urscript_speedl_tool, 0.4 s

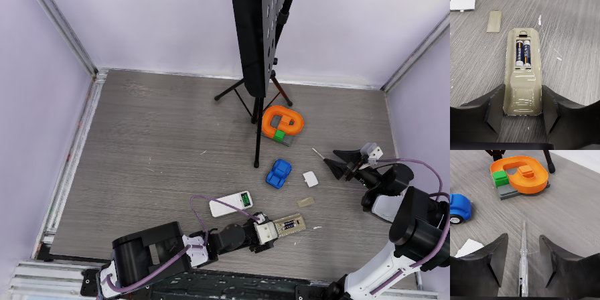R 358 837 340, -68 8 73, 73 0 68, 44. L 151 875 110, 92 28 27, 28 0 -96, 49. Camera 892, 1 92 40, 100 -1 0

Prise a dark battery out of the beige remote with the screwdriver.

speedl(in_tool([-0.023, -0.002, 0.001, 0.00, 0.00, -0.02]), a=5) # right
rq_move(156) # right
speedl(in_tool([0.000, 0.000, 0.000, 0.00, 0.00, 0.00]), a=5) # left
rq_move(232) # left
